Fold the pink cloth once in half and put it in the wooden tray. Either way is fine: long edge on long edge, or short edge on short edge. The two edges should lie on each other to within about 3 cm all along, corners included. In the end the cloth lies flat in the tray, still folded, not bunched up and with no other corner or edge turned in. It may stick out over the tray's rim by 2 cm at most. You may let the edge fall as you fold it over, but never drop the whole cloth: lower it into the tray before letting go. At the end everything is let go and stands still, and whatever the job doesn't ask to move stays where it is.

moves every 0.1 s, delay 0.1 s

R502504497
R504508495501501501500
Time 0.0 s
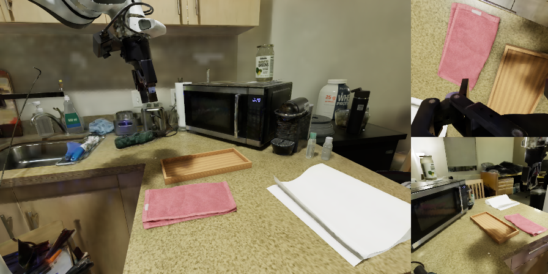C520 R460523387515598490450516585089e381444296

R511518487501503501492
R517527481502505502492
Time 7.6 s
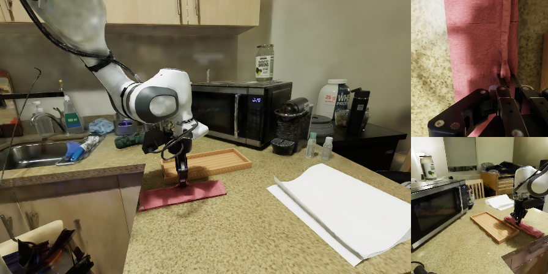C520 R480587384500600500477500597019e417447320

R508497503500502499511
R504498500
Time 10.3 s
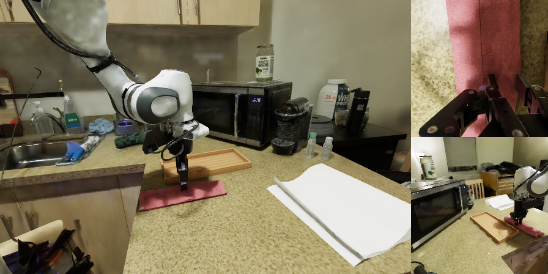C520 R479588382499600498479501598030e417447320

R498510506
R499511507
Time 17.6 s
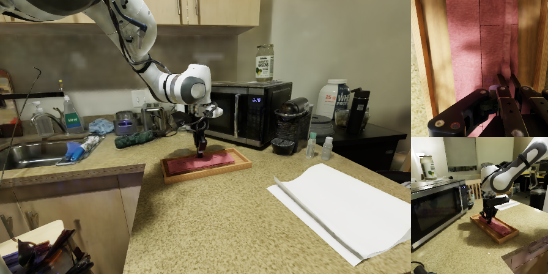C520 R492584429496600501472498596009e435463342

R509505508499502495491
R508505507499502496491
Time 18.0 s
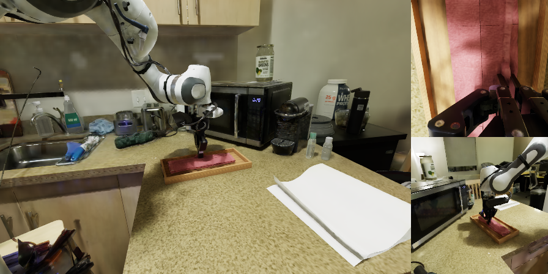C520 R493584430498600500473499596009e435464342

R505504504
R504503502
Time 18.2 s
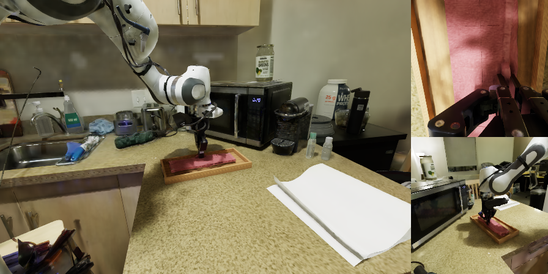C520 R493585431500600500474500597009e435464343

R503501500
R502499499
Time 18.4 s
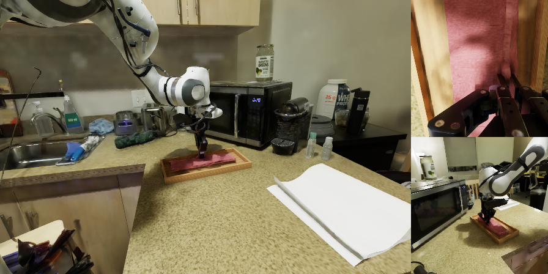C520 R494586432500600500474501597009e435465344

R501499498
hold
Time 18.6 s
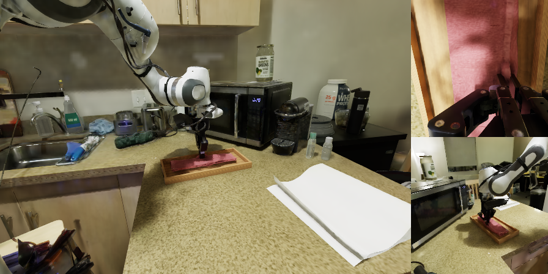C520 R494586431501600500475501597009e435465344

hold
hold
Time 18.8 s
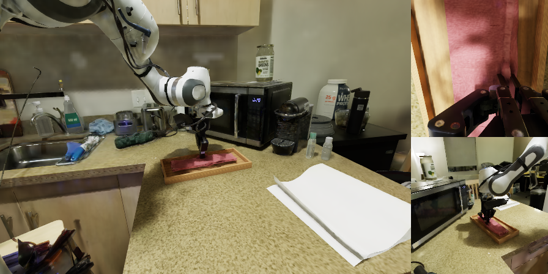C520 R494586431501600499475501597009e435465344

hold
hold
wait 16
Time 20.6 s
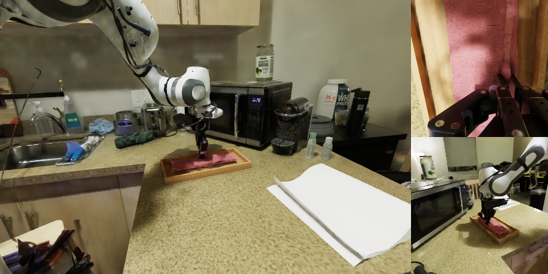C520 R494586431501600499475501597009e435465343

hold
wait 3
R500500501500499501523
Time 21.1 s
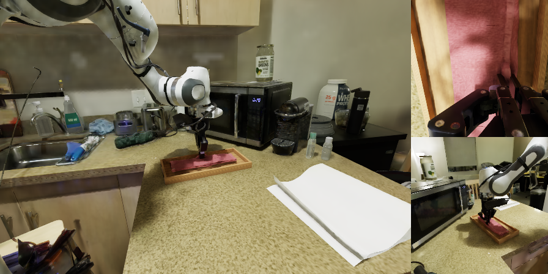C520 R494586431501600499475501597009e435465343

R500500501500499501523
R500500501500499501522
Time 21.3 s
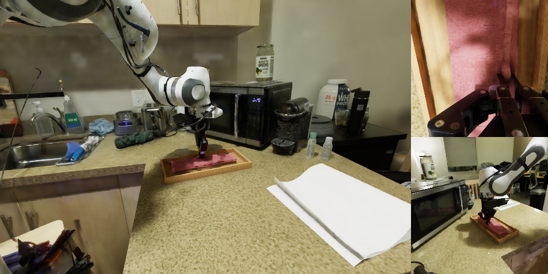C520 R494586431501600499474501597020e435465343

R500500501500500501512
hold
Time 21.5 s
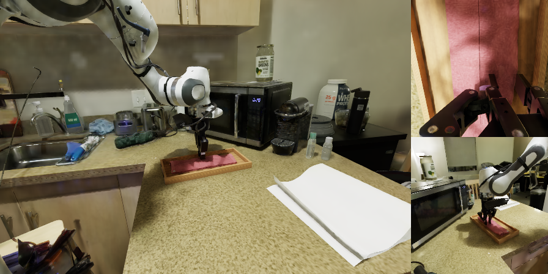C520 R494586431501600499474501597032e435465343

hold
hold
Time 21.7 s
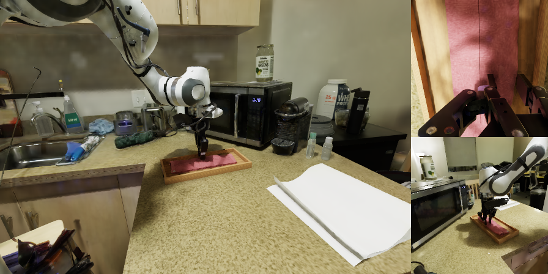C520 R494586431501600499474501597032e435465343

hold
hold
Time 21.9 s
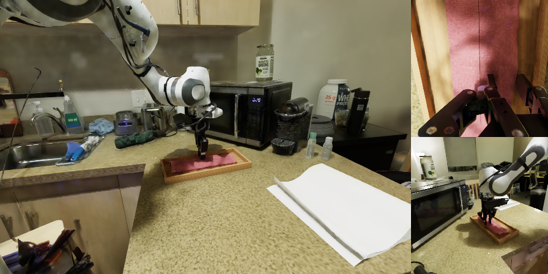C520 R494585431501600499474501597032e435465343

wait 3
R500494501
R500488501
R500473501
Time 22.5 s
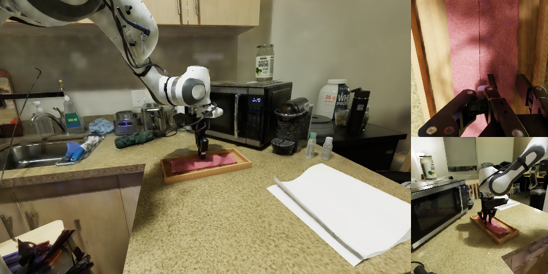C520 R494585431500600499474501597032e435464343

R499460500
R498445500501500500514
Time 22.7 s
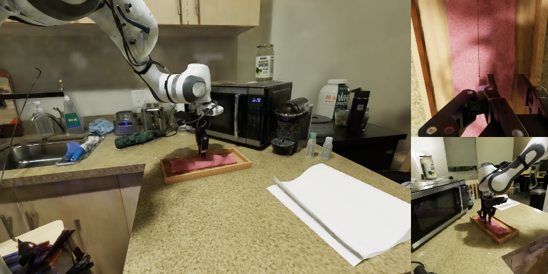C520 R494581431500600499474501597032e434463342

R498435499501500500514
R497436498501500500522
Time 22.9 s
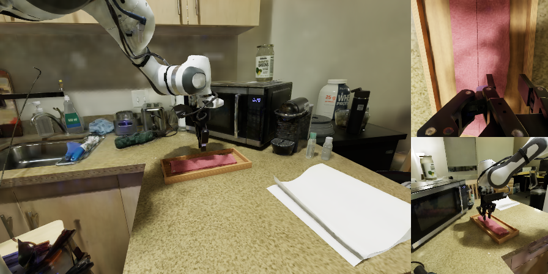C520 R495572432500600500474500597045e432461340

R497441497500500500513
R498458497500500500516
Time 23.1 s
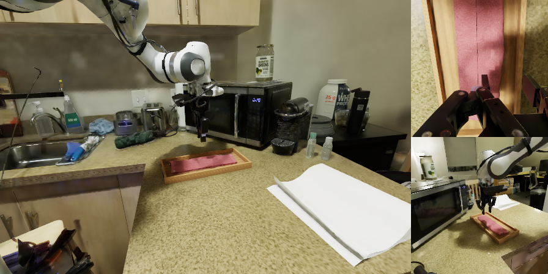C520 R494561432500600500474500597056e430458338

R499472498500500500507
R499487498
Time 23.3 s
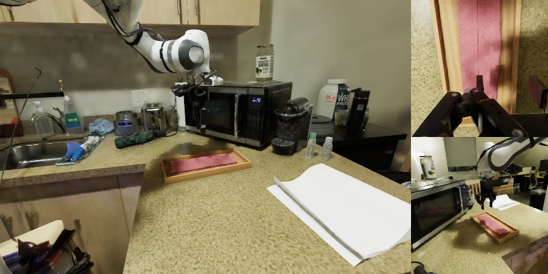C520 R494555432501600500474500596063e428457337

R499496499
hold
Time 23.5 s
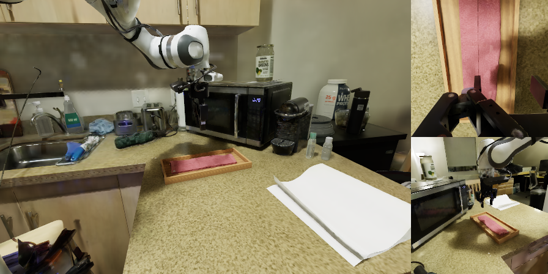C520 R494554431501600500473500596063e428456336

hold
hold
